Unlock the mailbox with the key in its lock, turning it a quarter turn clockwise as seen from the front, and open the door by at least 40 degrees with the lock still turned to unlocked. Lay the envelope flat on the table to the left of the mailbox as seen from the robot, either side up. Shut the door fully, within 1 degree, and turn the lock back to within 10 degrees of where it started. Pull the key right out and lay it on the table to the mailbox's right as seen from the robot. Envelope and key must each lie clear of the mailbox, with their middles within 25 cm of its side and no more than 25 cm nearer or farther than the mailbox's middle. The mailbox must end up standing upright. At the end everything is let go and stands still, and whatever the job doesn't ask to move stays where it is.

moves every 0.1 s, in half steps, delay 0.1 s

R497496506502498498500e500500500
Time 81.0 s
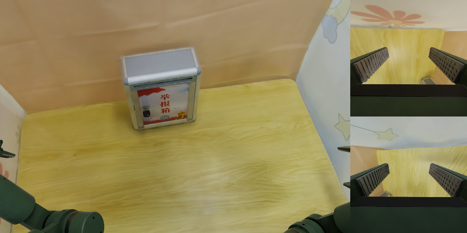C560 R610699327497586550515550415087e576688282 L391696321498595530487470594086e433674283

R492482523505494494500e500498504
R481464546509488489500e499494510
R469446569514482481500e499492510
R451432583518476478500e499490512
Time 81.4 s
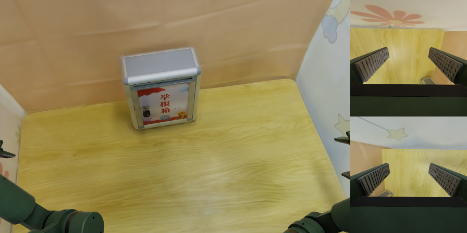C560 R606692336500583556527554420086e576687283 L391696321498595530487470594086e433674283

R428418591523470474500e497488514
R402406594525466472500e496484516
R372402589527464471500e496482518
R345406578528460467500e496482516
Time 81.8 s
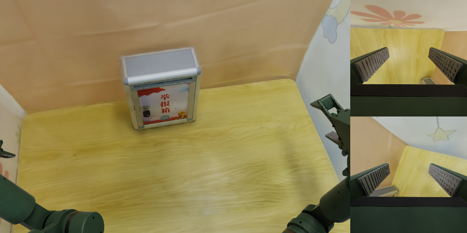C560 R585672357500570571556559442086e575684286 L391696321498595530487470594086e433674283

R321416561528458467500e494480517
R303432539526458467500e492480517
R291456518524456466500e490478517
R291484498522456466500e490480515
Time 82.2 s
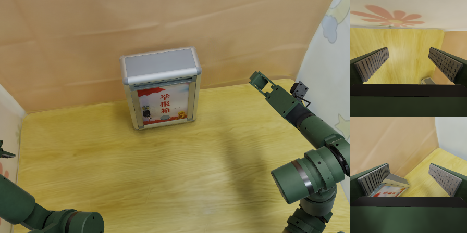C560 R542658366490556582584549476086e573679290 L391696321498595530487470594086e433674283

R297514481518460466500e491480513
R314542468514464467500e489478513
R337566463511468469500e489480511
R363586461509472469500e489482509
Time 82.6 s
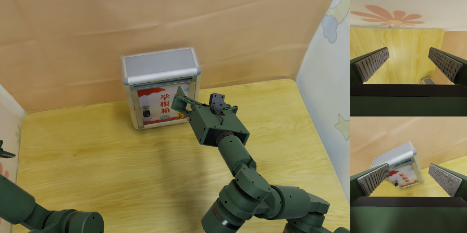C560 R501666360480551584596528506086e571675292 L391696321498595530487470594086e433674283

R391596464507476471500e489484507
R419598471505482474500e489486505
R442594480503488476500e489486505
R461582488502490480500e492488503
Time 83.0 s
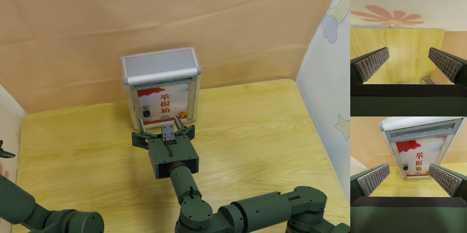C560 R482687354478552582597508521086e569672294 L391696321498595530487470594086e433674283

R475566493503492486500e496494504
R486550497503496490500e496496502
R494528499501498492500e496496500
R498510500e498498500
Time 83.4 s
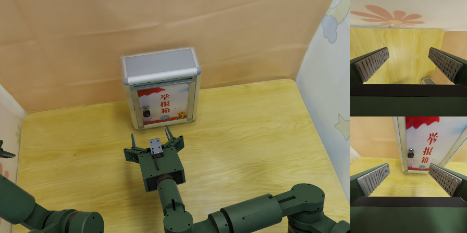C560 R479698353479553582597500525086e568671294 L391696321498595530487470594086e433674283

hold
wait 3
R497500512502502502495
R495500524502504502495
R497500528502506500495
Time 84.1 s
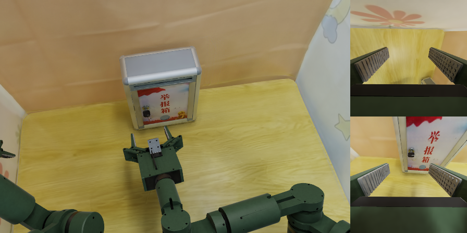C560 R478698355480552583597500523083e568670294 L391696321498595530487470594086e433674283

R498500518502504500495
R496502516500502500495
R496502522500504500495
R498500522502504500495
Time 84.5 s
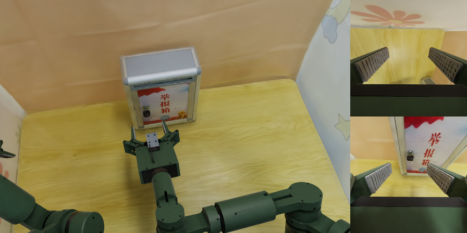C560 R478699360483552584598500520076e566669294 L391696321498595530487470594086e433674283

R498500520502504500495
R498500516502504500495
R497502514502502500495
R497502514500502500495
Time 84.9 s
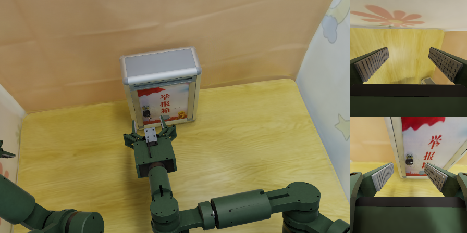C560 R477699363484550585598500518071e564668294 L391696321498595530487470594086e433674283

R499502514500502500495
R499502512500502500495
R499502510500502500495
R497500510502500500495
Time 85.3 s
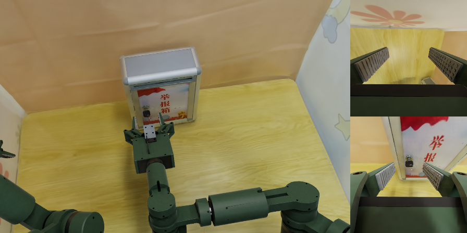C560 R477700366486550585599500517065e564667294 L391696321498595530487470594086e433674283

R499500510502500500495
R501502508500502500495
R499502506500502500495
R497502506500500500495
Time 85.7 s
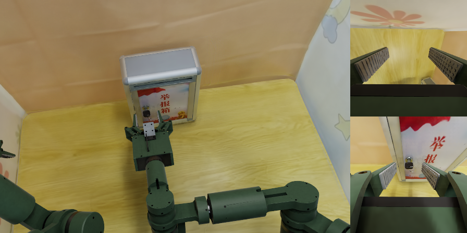C560 R476700368486550586599500516057e563666294 L391696321498595530487470594086e433674283

R499502506500500500495
R499502506500500500495
R500502504500500500495
R500502504500500500495
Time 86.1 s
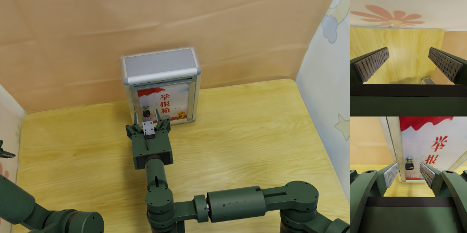C560 R476700369486550586599500516051e563666294 L391696321498595530487470594086e433674283

R500502504500500500495
R500502504500500500495
R500502504500500500495
R500502504500500500495
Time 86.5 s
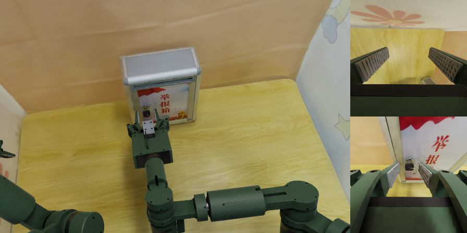C560 R476701370486550585599500516045e563666294 L391696321498595530487470594086e433674283

R500502504500500500495
R500502504500500500495
R499500506500500500495
R500500504500500500495
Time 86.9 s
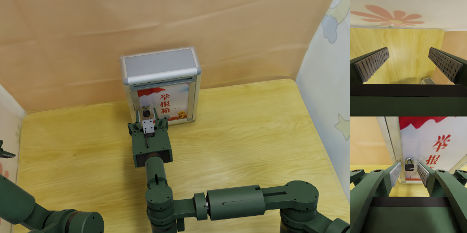C560 R476701371486550585599500516037e563666294 L391696321498595530487470594086e433674283

R500500502500500500495
R500500500500500500495
R500500500500500500495
R500500500500500500495
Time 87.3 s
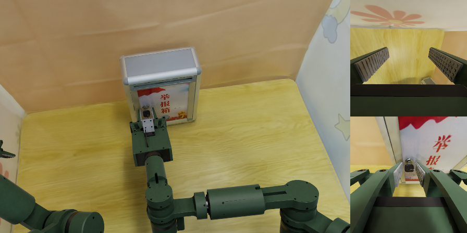C560 R476701371486550585599500516031e563666294 L391696321498595530487470594086e433674283

R500500500500500500495
R500500500500500500495
R500500500500500500495
R500500500500500500495
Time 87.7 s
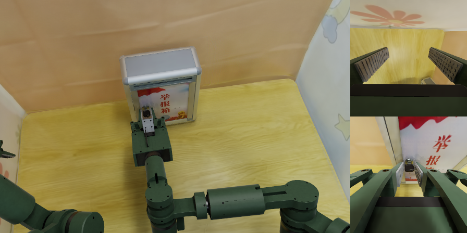C560 R476701371486550585599500516025e563666294 L391696321498595530487470594086e433674283

R500500500500500500495
R500500500500500500495
R500500500500500500495
R500500500500500500495
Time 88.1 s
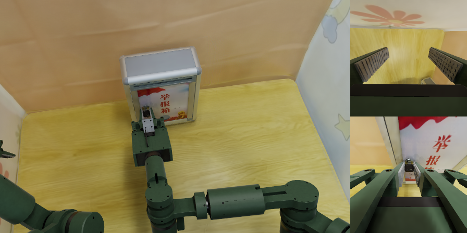C560 R476701371486550585599500516020e563666294 L391696321498595530487470594086e433674283

R500500500500500500509
hold
hold
hold
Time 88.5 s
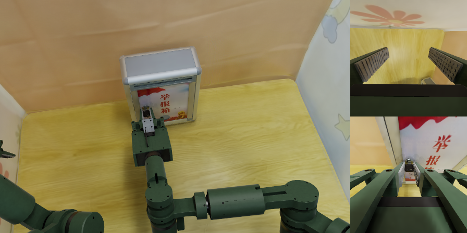C560 R476701371486550585599500516020e564667295 L391696321498595530487470594086e433674283

R500500500499500512500
R500500500495500524500
R502500500495500530500
R502500500494502534500
R502502500494502536500
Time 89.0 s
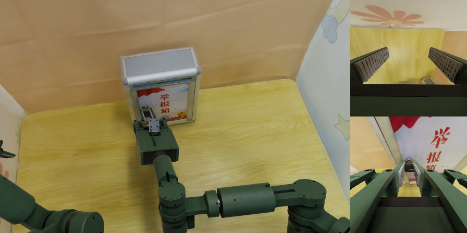C560 R476701370475549584596522516020e571671296 L391696321498595530487470594086e433674283

R502502502494500536500
R502502502494500534500
R504500500494500534500
R502500500494500536500
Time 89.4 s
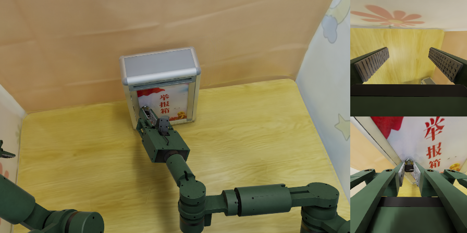C560 R475701370463544582587548514020e582678296 L391696321498595530487470594086e433674283

R502502500494500536500
R504502500494500534500
R504502502494500534500
R502502502494500534500
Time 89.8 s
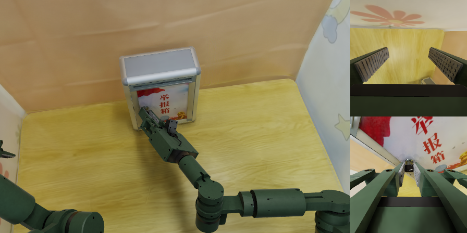C560 R475701371451536580571570512020e591685293 L391696321498595530487470594086e433674283

R504502500494502534500
R504502500494502536500
R502502500494500536500
R502502500494500534500
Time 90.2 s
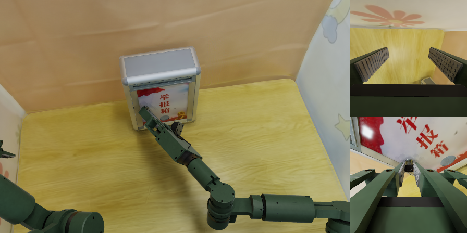C560 R475701370443525579549587508020e598690288 L391696321498595530487470594086e433674283

R502502500494500534500
R502502500494500534500
R504502502494500534500
R502502502494500534500
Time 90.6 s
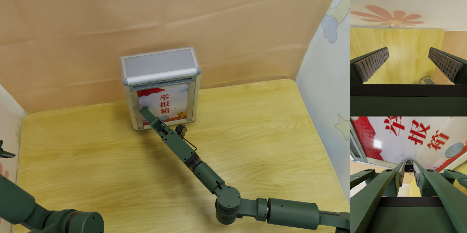C560 R475700370438512578524597504020e602693284 L391696321498595530487470594086e433674283

R502502500494500534500
R502502500495500530500
R502502502495500526500
R500502500499500514500
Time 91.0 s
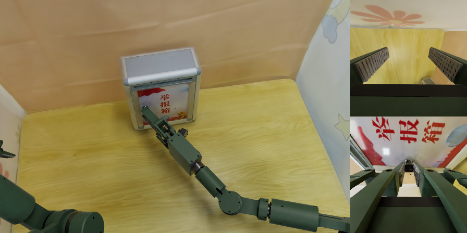C560 R475700370437500577500600500020e603694282 L391696321498595530487470594086e433674283

hold
hold
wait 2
R502502498 L512502503500508504460
R502502496 L521504508501518508460
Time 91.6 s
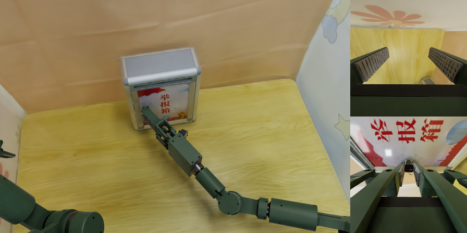C560 R475700370437499577499600500020e603694282 L392696321498595530490470595078e433675282

R502502496500502500500 L521506506501518508465
R505502490 L523506507501516506485
R505502486500504500500 L525506509501518508500
R505502488 L521506506501516508505
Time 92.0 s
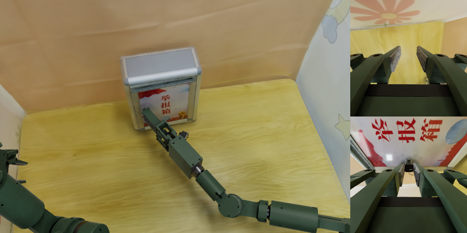C560 R476700369438499579499600501020e603695280 L397697323496595532505468595041e436677279

R505502486498504500500 L521506506501516506500
R508502485 L525506509501518506500
R505502486500502500500 L523504507501516506500
R507502489500504500500 L521504506501516506500
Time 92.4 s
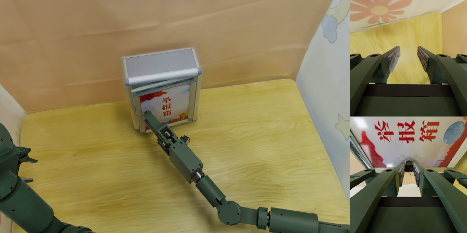C560 R477700366440499580499600500020e603697277 L402698325495594533518468593041e438680276

R507502487 L525506509503518506500e494522481
R507502487498504500500 L523506507503514506500e490522483
R509502487 L519506506503514506500
R509502487500504502500 L523506507503518506500
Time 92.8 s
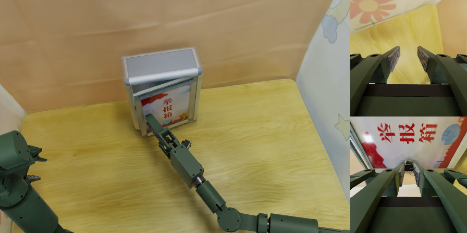C560 R479700363442500582500600500020e603698275 L407699327495593537530467589041e438683272

R507502489 L521506506503516506500
R507504487500504500500 L523506507503514506500
R509502487 L525504507503516506500e488520485
R509502489 L521504506504514504500e481520488
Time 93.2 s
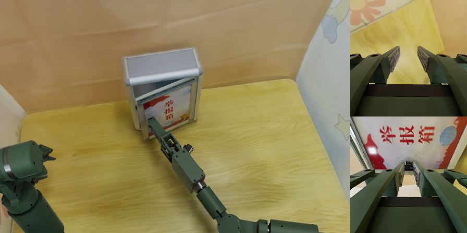C560 R481700361445499583499600500020e603699272 L412700328495592540542466584041e439686269

R509502489498504500500 L519506506504514504500
R511502487 L525506507505516507500
R509502489500504500500 L524504505506514505500
R511502491 L524506505504514504500
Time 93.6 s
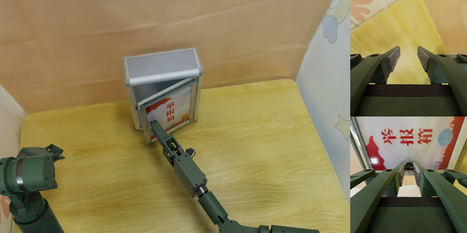C560 R483700358447499585499600500020e604700269 L417701330496590544552464578041e436690265

R511504489500504500500 L525506507505514507500e482518482
R511502489 L522506504506512505500e478520484
R511502489498504500500 L520506504506514505500
R513502489 L525506507506514505500
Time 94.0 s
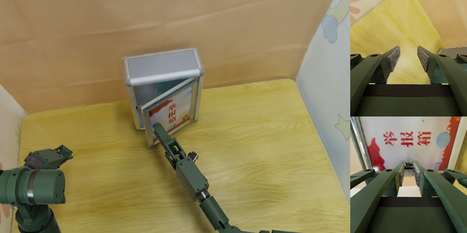C560 R485701356449500586500600500020e604700267 L422702331498588548561463570041e434693261

R511502491500502500500 L521506506506512505500
R511502493500504500500 L522504504506514505500
R513502491 L526504505506514505500
R511502491500504500500 L523504507506512505500
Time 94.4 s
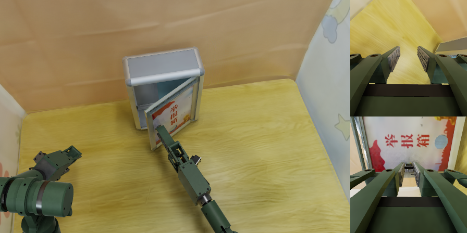C560 R488701354451500587499600500020e604701265 L427703333500585552569463562041e433696257

R513502491 L522506504506512505500e482514482
R513502489500504500500 L524506505508514505500e480516478
R513502491 L521506506508512505500
R511502493500504500500 L522506504506510505500
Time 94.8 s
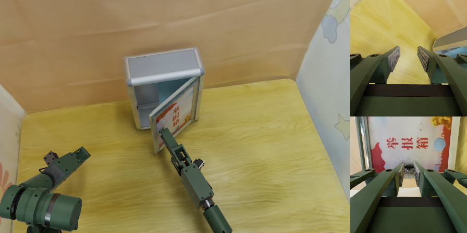C560 R490701352453499588499600500020e605702263 L432704334502583556576462553041e430698253

R515502494 L526506505508512505500
R513502493498502500500 L522504504508512505500
R513502493498504500500 L522506504506510505500
R515500494 L525506507508512505500e505508472
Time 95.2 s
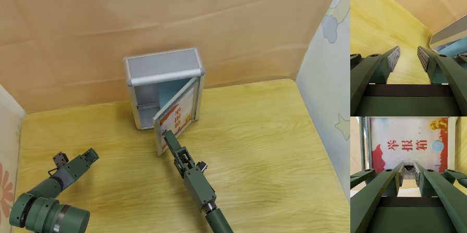C560 R493701351456500590499600500020e606702261 L437704336504579561581462545041e428701248

R513500493500504500500 L522506504508510505500e509506471
R515502494 L522506504508510505500
R515502494500504500500 L525506507508512505500
R513500495 L521506506506510505500
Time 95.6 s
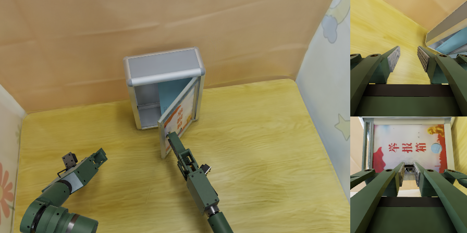C560 R496701350458500591499600500020e607702259 L443705337507576565586462535041e428702242

R513500493500504500500 L521504506508510505500e505504472
R517502494 L525504507510510505500e508506465
R513502495 L522508504506508505500
R515500496500504500500 L521506506508510505500
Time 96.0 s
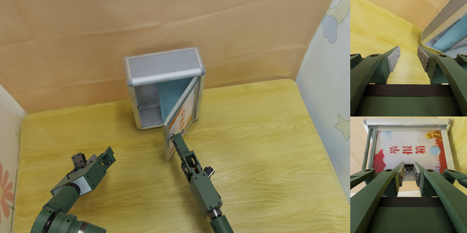C560 R499701349460499592499600500020e608703257 L447706339509572569589464527041e427704237

R517500496 L525504509510510505500
R513502495500504500500 L519506506508508505500e507502471
R514502497 L519506508508508505500e511502469
R514500497500504500500 L523508508508508505500
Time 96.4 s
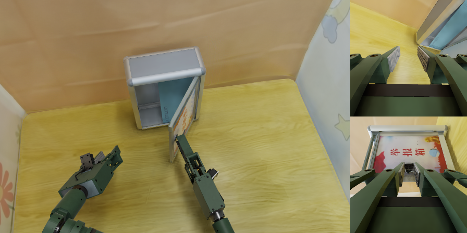C560 R502701348463499593499600500020e609703256 L452707341511568573592465518041e425705233

R514500497 L521506508508508505500
R512500497500504500500 L519504508508508505500
R514500497 L517504508508506505500e511500475
R512502499 L515504508506506505500e519498474
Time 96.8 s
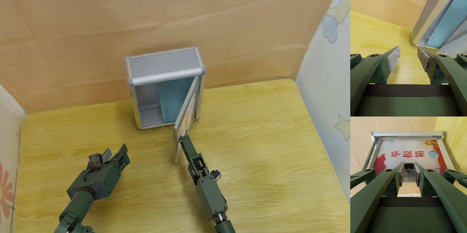C560 R505701347465499594499600500020e609703255 L457707343513563577594468510041e424705229

R510502499500502500500 L514506505504506502500
R510500499 L513504507506504503500
R508498499498502500500 L511504507506504505500
R508498499 L510502505504504502500e516496482
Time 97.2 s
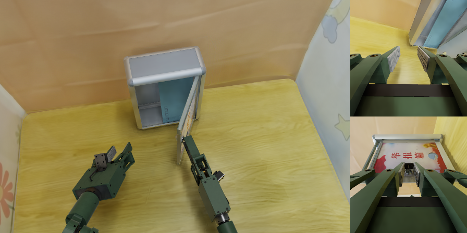C560 R507701347466500594499600500020e610703254 L460708345514561578595470506041e425705225

R508500499500502500500 L510502505504504502500e522496478
R508500501 L510504503
R506498501 L508502505504502502500
R504500500 L506500505
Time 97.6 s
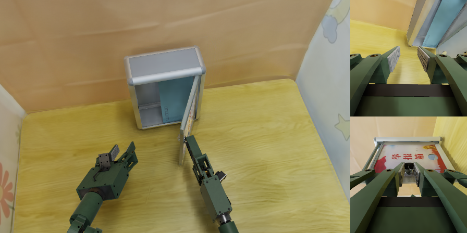C560 R508701347467500594499600500020e611703254 L462708346515558580596472503041e428704223

R502500500500502500500 L504504502e516496486
R502500498 L506502503502502502500e520494484
R502500498 L506502503
R502498500 L504502502502502500500
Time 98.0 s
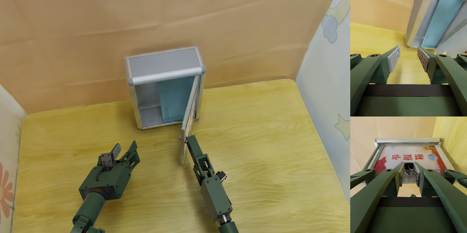C560 R508701347468500595499600500020e611703254 L463708347515558580596473502041e429704221

L504500502
R502500500 L504502502502502502500e515496488
R502500500 L504500504e520494484
R502498500 L504502502
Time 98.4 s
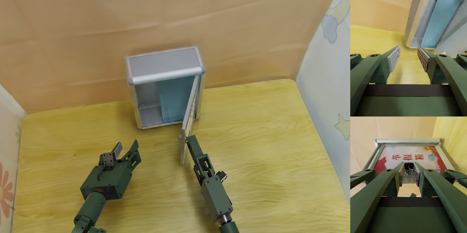C560 R509700347468500595499600500020e611703254 L464708347516557581596473500041e430704220

L504502502502500500500
R502500500 L504502502
R502500500 L502502500502502502500
R502498500 L504500502e513494487
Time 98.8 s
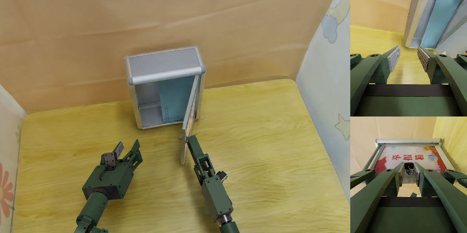C560 R509700347468500595499600500020e611703254 L464709348516556582597474499041e432703218

L504500502e520494486
R502500500 L504502502502500500500
R502500500
hold
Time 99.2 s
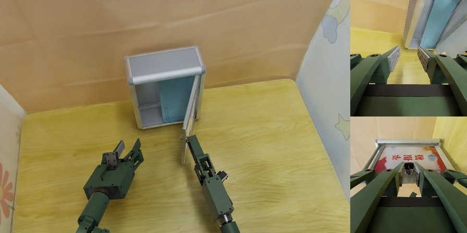C560 R509700347468500595499600500020e611703254 L465709349516555582597475498041e433703217

hold
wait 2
L501500506502500502500e500500502
L505496525510502505500e506498501
L513494544517502510500e514496499
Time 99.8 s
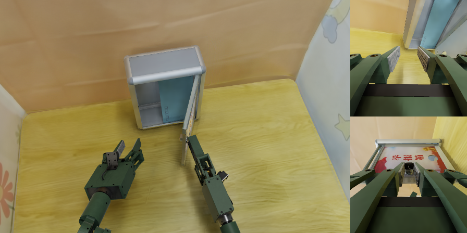C560 R509700347468500595499600500020e611703254 L466708351516552584597476496041e434702217

L524496555520504516500e522492500
L540500557522508518500e526492503
L553504552522510518500e524490501
L562510541520514516500e524490501
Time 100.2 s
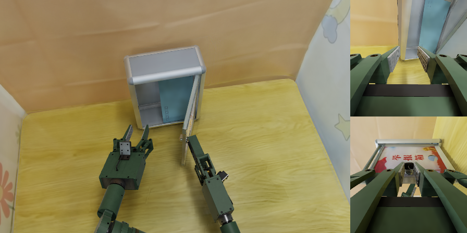C560 R509700347468500595499600500020e611703254 L474707363515539591599491488041e438701217

L566516527519516514500e520490498
L557518516513514511500e516492498
L537512508505508507500e512496501
L514504503e504498500
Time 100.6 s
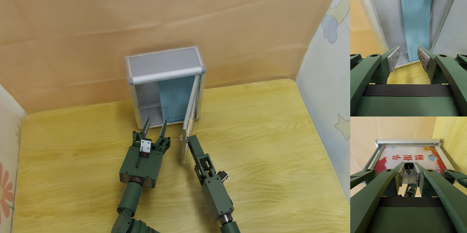C560 R509700347468500595499600500020e611703254 L486710367521531593598500478041e441699217

hold
hold
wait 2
L503502510
L506506523
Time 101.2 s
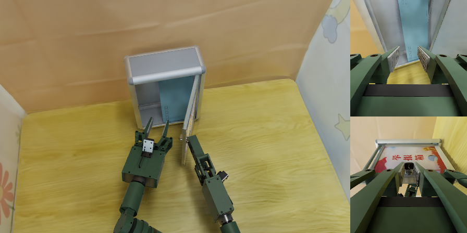C560 R509700347468500595499600500020e611703254 L486711368521531593598500478041e442699219

L507506527
L507506527500498500500e486506535
L505506527e482508538
L507502527502498500500
